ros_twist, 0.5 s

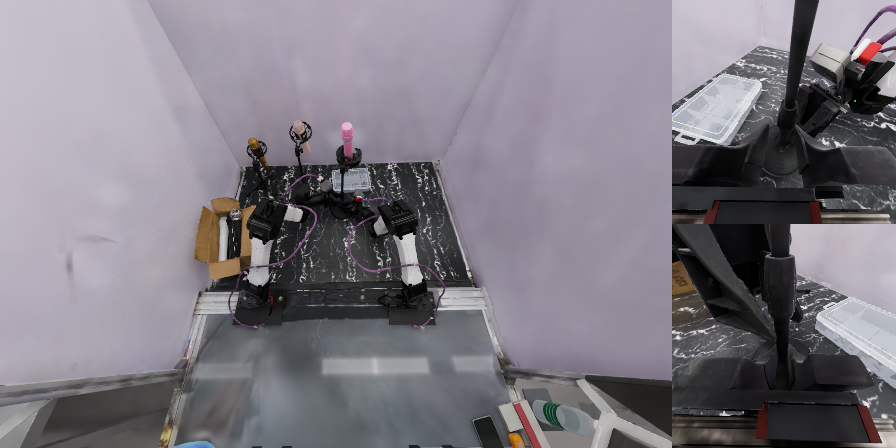R 447 -26 44, 51 86 2, 86 -51 0, 16. L 452 -20 97, 34 -94 -6, -94 -34 6, 42. Camera -197 -22 977, 50 2 -87, 1 -100 -2

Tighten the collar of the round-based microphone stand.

right_twist: {linear: {x: 0.000, y: 0.000, z: 0.000}, angular: {x: 0.00, y: 0.00, z: 0.00}}
right_gripper: {position: 0.000}
left_twist: {linear: {x: -0.046, y: -0.026, z: -0.002}, angular: {x: 0.03, y: -0.04, z: 1.11}}
left_gripper: {position: 0.042}
